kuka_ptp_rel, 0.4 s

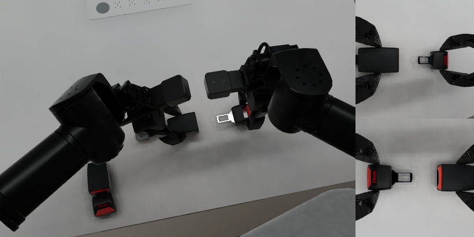R joints -40 -32 58 -91 34 46 81, 449 -176 33, 0 7 -100, 100 0 0, 50. L joints -50 28 -72 -83 13 36 -46, 450 -13 33, 0 -54 -84, -100 1 -1, 49. Camera 157 50 895, 34 -6 -94, -19 -98 0

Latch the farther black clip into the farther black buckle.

R: PTP_REL {A1 1.34, A2 0.47, A3 0.63, A4 -1.72, A5 0.97, A6 1.81, A7 -0.31}
R: GRIP(8.0)
L: PTP_REL {A1 5.42, A2 2.14, A3 3.54, A4 4.72, A5 2.85, A6 -14.38, A7 0.71}
L: GRIP(6.1)
